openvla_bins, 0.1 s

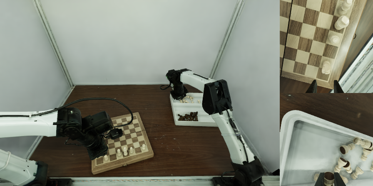R 279 41 921, 31 55 77, 90 -44 -5, 16. L -156 249 569, 20 66 72, 52 56 -65, 25. Camera 656, -1 -78 -63

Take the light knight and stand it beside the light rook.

128 127 127 128 128 127 1 128 128 128 128 128 128 66
